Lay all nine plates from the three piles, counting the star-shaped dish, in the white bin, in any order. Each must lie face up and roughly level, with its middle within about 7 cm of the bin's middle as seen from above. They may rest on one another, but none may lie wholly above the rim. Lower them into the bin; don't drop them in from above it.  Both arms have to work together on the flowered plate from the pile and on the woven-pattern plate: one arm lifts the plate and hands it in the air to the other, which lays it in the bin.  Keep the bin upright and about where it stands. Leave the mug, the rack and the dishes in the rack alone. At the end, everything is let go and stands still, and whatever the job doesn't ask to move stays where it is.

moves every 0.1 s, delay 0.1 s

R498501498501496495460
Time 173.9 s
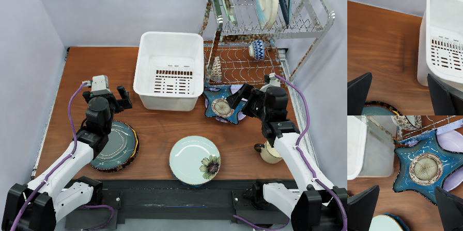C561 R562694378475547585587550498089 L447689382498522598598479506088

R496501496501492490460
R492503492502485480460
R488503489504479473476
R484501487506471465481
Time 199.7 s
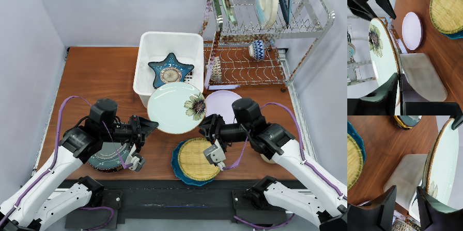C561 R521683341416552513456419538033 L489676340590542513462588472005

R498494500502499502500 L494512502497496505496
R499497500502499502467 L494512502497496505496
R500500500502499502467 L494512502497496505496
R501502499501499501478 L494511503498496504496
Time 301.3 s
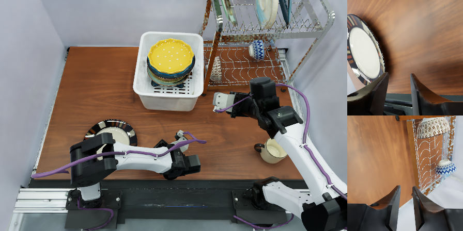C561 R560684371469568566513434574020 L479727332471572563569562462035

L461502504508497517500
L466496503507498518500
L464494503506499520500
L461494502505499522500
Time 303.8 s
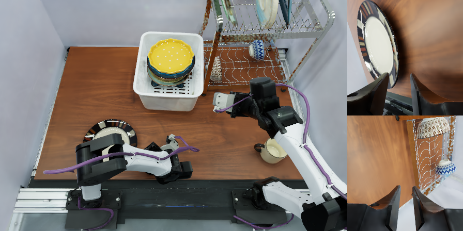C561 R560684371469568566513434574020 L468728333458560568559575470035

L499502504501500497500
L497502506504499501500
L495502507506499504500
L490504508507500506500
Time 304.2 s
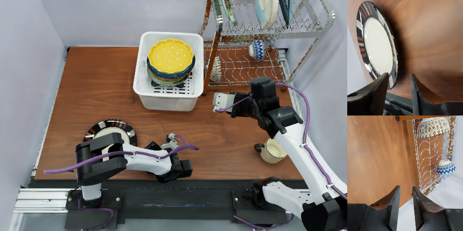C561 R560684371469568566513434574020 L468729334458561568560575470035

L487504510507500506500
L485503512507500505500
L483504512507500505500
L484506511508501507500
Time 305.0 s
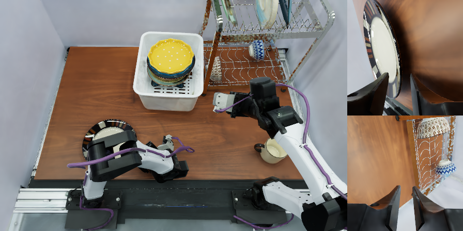C561 R560684371469568566513434574020 L461733337450551570549584475035

L491501507508501504500
L493499505507501502500
L495498505506501502500
L496498504505501501500
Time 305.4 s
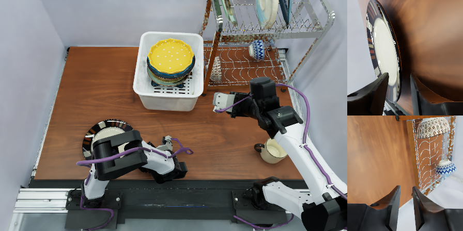C561 R560684371469568566513434574020 L460734339448547572546586477035

L496497504504501501500
L496498503504501501500
L496498502504501501500
L497499501
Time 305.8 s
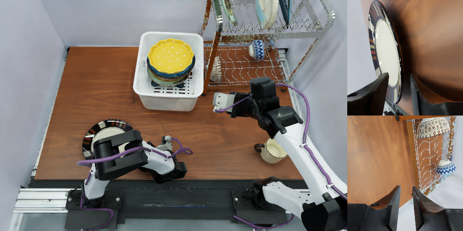C561 R560684371469568566513434574020 L459733339448545573545587479035

hold
hold
hold
hold
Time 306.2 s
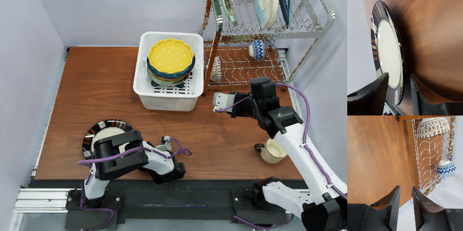C561 R560684371469568566513434574020 L459733340448542574545587481035

hold
L500500499499500500466
L500500500499500500466
L500500500499500500478
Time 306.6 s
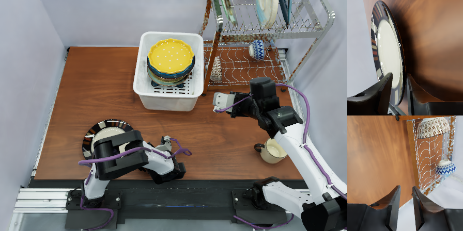C561 R560684371469568566513434574020 L459733340449542575545588481014

L500501499499499499495
L501501499499500499495
L501501499499500499495
hold
hold
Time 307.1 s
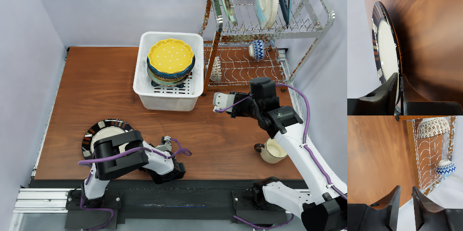C561 R560684371469568566513434574020 L459733340449542575544588481006

L501500499
L501499499500499500495
L501493499500499502495
L500486499500499505495
L500473499501499507495
L501462499501499509495
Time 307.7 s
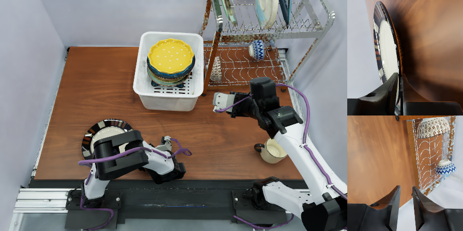C561 R560684371469568566513434574020 L458732340448541575542589481005

L503446500500504508496
L503431500498509509496
L498412500496516511496
L492397501495521515496
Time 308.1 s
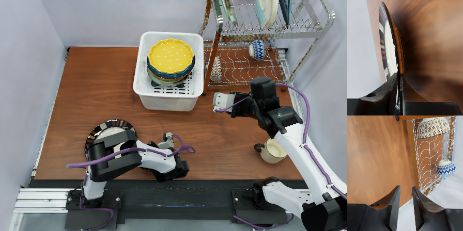C561 R560684371469568566513434574020 L462725339450545574549585481005

L483392503495526521496
L476393503495528525496
L480399509495528526496
L487404514496528525496
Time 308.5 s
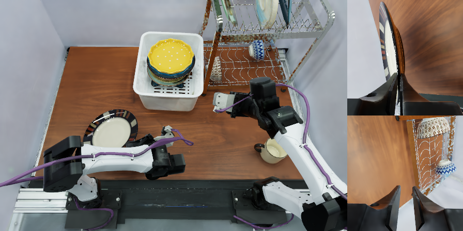C561 R560684371469568566513434574020 L462701338466552579549581468005

L501411524497525522496
L510417531498523520496
L518422540500519517496
L526426546503518514496
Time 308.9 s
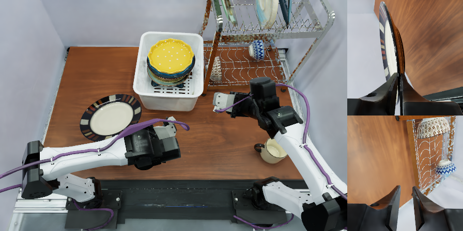C561 R560684371469568566513434574020 L465680342480557580537580453005

L534433554505517511496
L538441560506517509496
L541454567507518505496
L543461571507520502496
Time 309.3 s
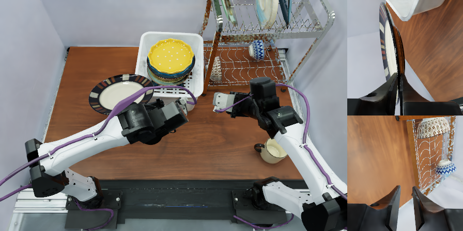C561 R560684371469568566513434574020 L474666356489560580525579444005

L543470574509523499496
L546474578511525496496
L546477579515528493496
L546478581518529491496
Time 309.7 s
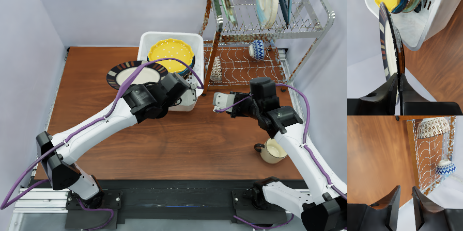C561 R560684371469568566513434574020 L483669374502564577513576436005

L542481578521531490496
L540481576524532489496
L535477568527531488496
L533468562531530487496
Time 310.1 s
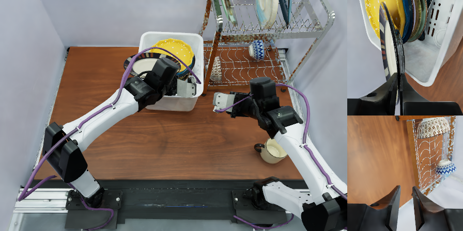C561 R560684371469568566513434574020 L488679392522565573499575434005

L530463552531528486496
L527461544530526487496
L524457536529521488496
L522454530528518488496
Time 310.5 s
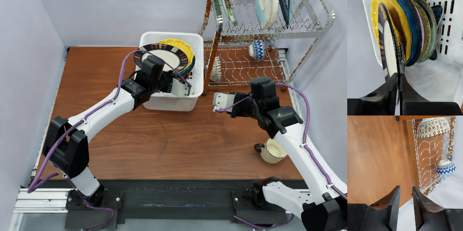C561 R560684371469568566513434574020 L490685403541557571490581442005

L521451523525514489496
L521448519523511490496
L520447516521508490496
L518446515521507491496
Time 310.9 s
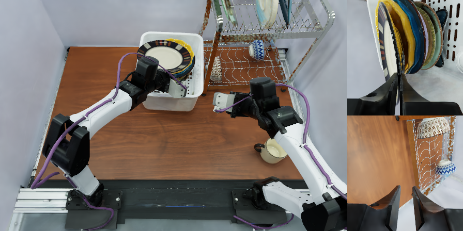C561 R560684371469568566513434574020 L491687406548553570487583446005

L517446515521506491496
L516446516521505491496
L515447516520504491496
L512448517520502490496
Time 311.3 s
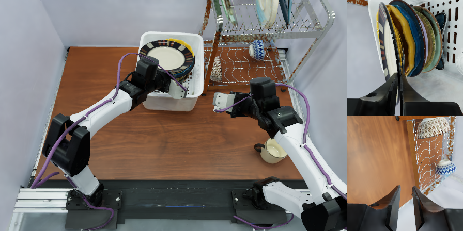C561 R560684371469568566513434574020 L493687406551552568485584447005

L510449517519501490496
L508451517518500490496
L507455514516499491496
L506460512514499492496
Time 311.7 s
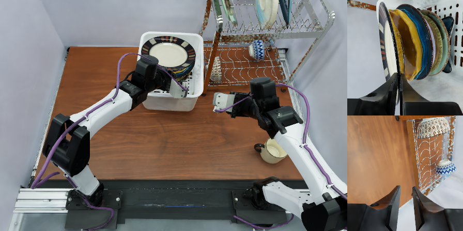C561 R560684371469568566513434574020 L494684407554547570485587452005

L505464511512499493496
L503469509510499493496
L502475507508499495496
L502483504505499496496
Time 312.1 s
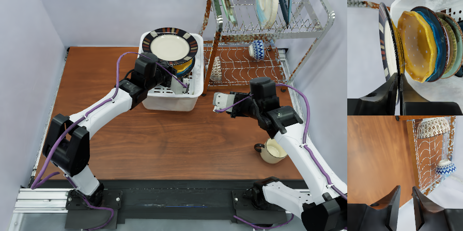C561 R560684371469568566513434574020 L496678409556540573489591459005

L500491501503499498496
L499496500
L498500499
L498501499
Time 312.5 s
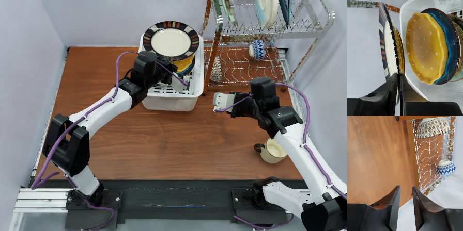C561 R560684371469568566513434574020 L496674411556535575492592463005

L498501498
L498501498
L498501499
L499501498
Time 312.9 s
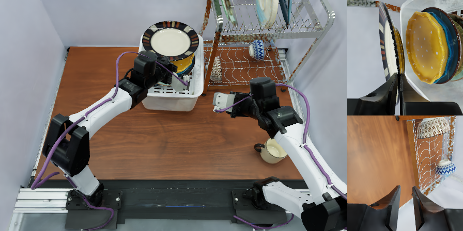C561 R560684371469568566513434574020 L496674411556535575492592463005

L499501498
L499501498
L499501499
L499501498
L500507500499501500496
L500513502499502500496
L500524505499503500496
L501534507498505500496
L501541507497505500496
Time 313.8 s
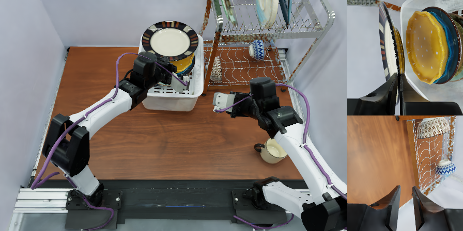C561 R560684371469568566513434574020 L496675411556534576493593463005

L504545507497506500496
L507547506497506501496
L509548504497506501496
L509544503497505502496
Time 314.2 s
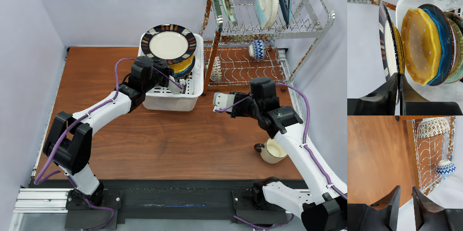C561 R560684371469568566513434574020 L494682412558533575494593464005

L507538503497504502496
L506529503498503502496
L506523503498503502496
L505521503498503502496
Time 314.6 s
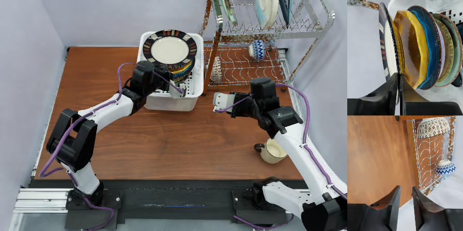C561 R560684371469568566513434574020 L495687412559533574494593463005

L505522502497503502496
L505524502497503502496
L505525502497503503496
L504524501496503503496
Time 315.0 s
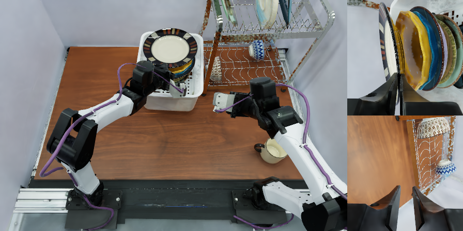C561 R560684371469568566513434574020 L495687413559532574494593464005

L502519499496503503496
L500511498498502502496
L499502499
hold
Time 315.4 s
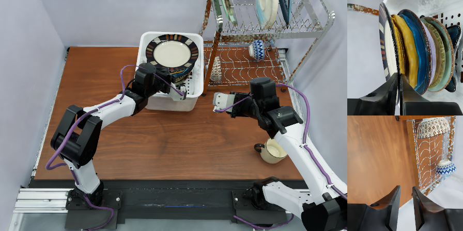C561 R560684371469568566513434574020 L496693413560536571492592461005

L499498500
L499498500
L499498500
L499498500
L499498500500499500536
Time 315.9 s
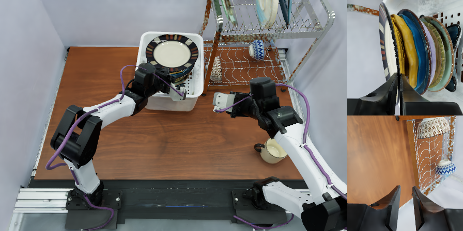C561 R560684371469568566513434574020 L496693413560536571491592462005

L500498500500499500536
L499500499498499500530
L498508497495499501500
L498510496494499501500
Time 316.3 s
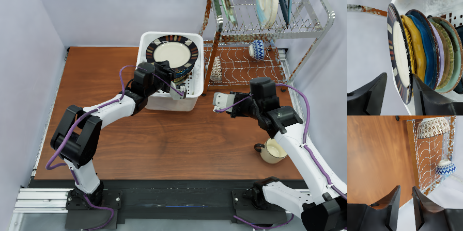C561 R560684371469568566513434574020 L497690414561531573492594467040

L498510496494499501500
L498509496494499501500
L498510496491499501500
L499510497489499502500
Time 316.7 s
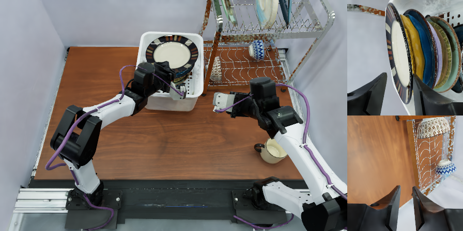C561 R560684371469568566513434574020 L496690413561533572491593465040

L499511497485500503500
L499514497481500503500
L499518495478501504500
L499524494475501505500
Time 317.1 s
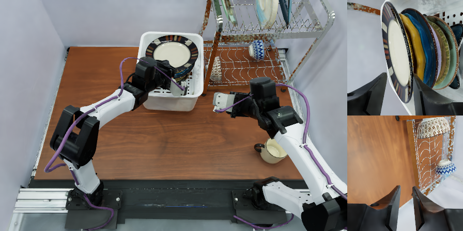C561 R560684371469568566513434574021 L496689414559541570490589456040

L500531492473502505500
L500539492471502506500
L500546491470503507500
L500551490468503507500
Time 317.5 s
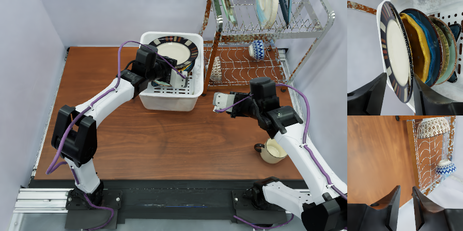C561 R560684371469568566513434574021 L496685414558552563489582443040

L499550489470503507500
L499547489472502506500
L498540487477502505500
L498533486481502504500
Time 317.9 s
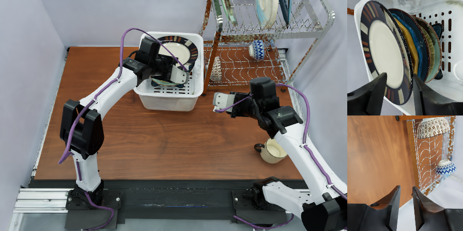C561 R560684371469568566513434574021 L496689414556565551485569429040

L497520480485502503500
L496510476487502502500
L494494468489501502500
L493477461491501501500
